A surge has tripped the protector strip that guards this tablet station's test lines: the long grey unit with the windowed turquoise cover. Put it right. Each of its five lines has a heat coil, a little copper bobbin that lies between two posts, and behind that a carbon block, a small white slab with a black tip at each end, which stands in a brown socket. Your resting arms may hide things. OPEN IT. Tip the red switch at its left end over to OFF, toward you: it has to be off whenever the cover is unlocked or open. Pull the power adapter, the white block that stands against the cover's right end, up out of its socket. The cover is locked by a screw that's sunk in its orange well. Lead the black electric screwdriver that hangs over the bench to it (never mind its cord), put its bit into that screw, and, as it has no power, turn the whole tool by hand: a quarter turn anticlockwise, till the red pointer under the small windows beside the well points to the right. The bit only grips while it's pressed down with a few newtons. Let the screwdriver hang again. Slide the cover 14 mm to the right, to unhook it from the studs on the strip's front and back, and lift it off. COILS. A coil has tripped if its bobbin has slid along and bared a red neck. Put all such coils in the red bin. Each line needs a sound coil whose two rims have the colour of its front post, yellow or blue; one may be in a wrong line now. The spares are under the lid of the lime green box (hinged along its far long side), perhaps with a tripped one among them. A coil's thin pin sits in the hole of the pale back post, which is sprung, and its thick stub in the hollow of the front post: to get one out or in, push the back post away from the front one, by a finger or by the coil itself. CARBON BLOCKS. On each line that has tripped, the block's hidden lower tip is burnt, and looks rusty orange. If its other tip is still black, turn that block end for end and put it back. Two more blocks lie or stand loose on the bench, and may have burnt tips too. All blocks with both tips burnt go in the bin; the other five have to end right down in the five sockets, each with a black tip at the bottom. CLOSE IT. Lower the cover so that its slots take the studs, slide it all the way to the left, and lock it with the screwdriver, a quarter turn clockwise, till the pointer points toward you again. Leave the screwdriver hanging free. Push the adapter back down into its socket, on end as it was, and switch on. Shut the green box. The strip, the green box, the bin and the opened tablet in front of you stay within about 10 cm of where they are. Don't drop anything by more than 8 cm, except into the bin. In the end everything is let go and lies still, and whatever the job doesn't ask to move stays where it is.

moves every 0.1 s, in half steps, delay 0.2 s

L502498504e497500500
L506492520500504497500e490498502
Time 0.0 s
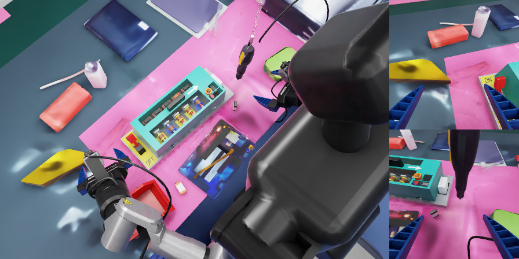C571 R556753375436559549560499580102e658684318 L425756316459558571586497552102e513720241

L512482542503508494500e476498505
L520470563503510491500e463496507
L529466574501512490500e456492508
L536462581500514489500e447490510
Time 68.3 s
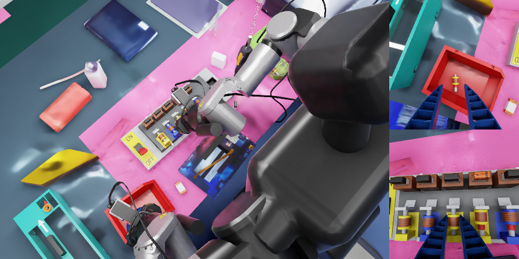C571 R487775354459586530573511567018e560687375 L452760272453585524547501588036e465653214

R500500500499500501514 L516502529501504499495
R500500500499500501509 L534502557504506498495
R513476493499500501506 L555504590508510497500
R528452485 L562508606510512495500
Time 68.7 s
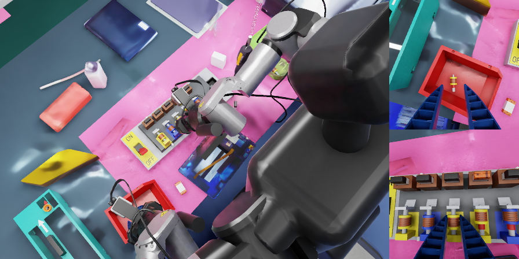C571 R487775354459586530573512567024e561686376 L454760276453585525548501587033e464657216

R554446504494494500500 L567508616511512497500
R577450526490488502500 L564506613511510497500
R602466549494482500500 L567506613511510497500
R613480549497476500500 L565506611510510498500
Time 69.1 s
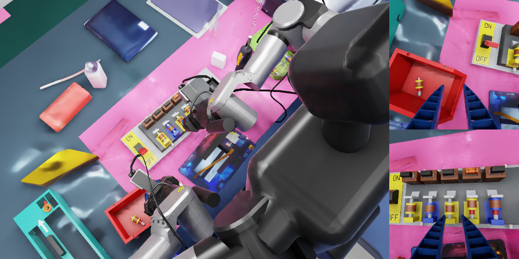C571 R495767354457587526571514569027e566682382 L466762297457584534555494583032e462673226

R626496547507472496500 L567504610510512498500
R628502542514470494500 L567502610511512500500
R630510532521470490500 L567504610510510501500
R632514532528472488500 L568506608510510501500
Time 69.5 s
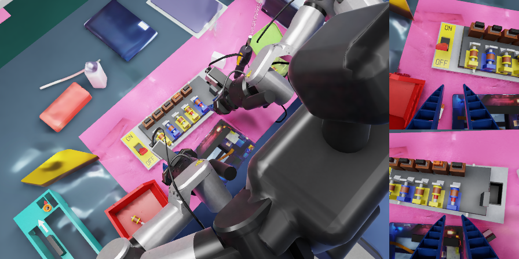C571 R517763364453586520558513581027e588673395 L479763319461581544561487578032e465689242

R630518532528478485500 L565508609510510501500
R631520539529486481500 L564510607510510501500
R623516550526498481500e580506488 L561516607510510501500
R620516556522506482500e586500485 L560524609511512500500
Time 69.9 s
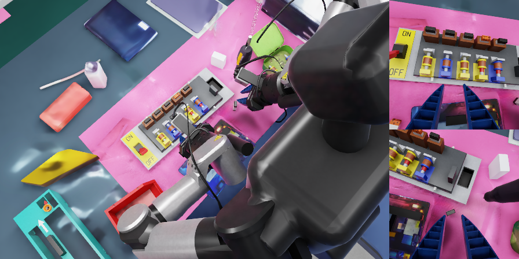C571 R541765372455585529543491590027e604669398 L493764342464577552567482573032e472700260

R612512573515518487500 L546526593508508500500
R606510581510524487500 L536524575507506501500
R596506594508532491500 L520514540
R590508597505536494500e556464487 L506506508
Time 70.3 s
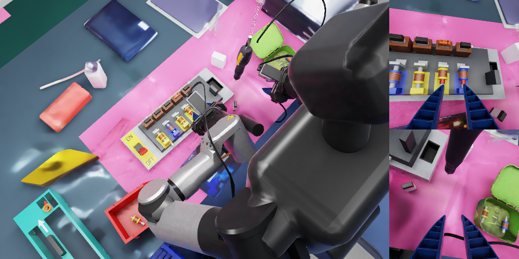C571 R564767385467584544546474585027e618668396 L503768363467573560571477567032e481705274

R588512599504536496500e552468486
R588516599504538498500
R575518584504530501500
R560518568504524501500
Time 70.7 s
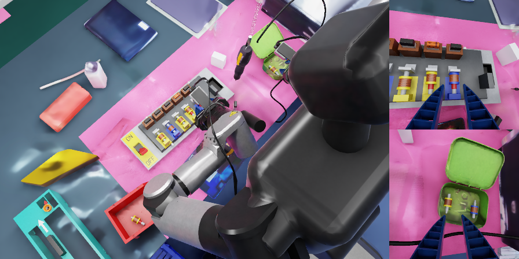C571 R581770404482583552565470570027e628660394 L505769366468572561572477566032e484706276

R535510536501512499500
R512502514
hold
hold
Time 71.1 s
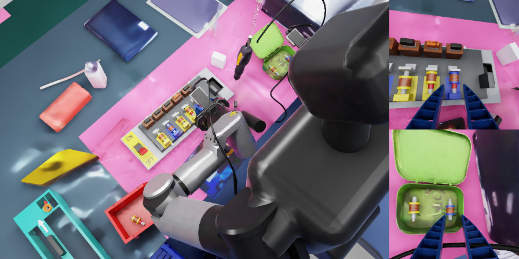C571 R591773414489582556574469560027e631658393 L505769366468572561572477566032e484706276

hold
hold
hold
hold
hold
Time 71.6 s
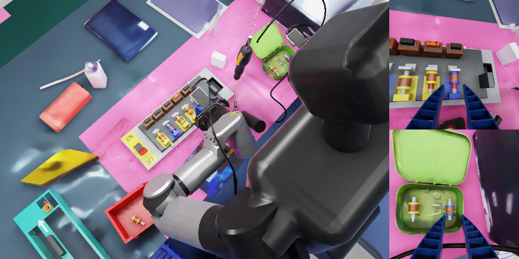C571 R591772415489582556574469560027e631658393 L505769366468572561572477565032e484706276

L496508507
L493516516
L492520517
L493516516
L493512513
L496504510
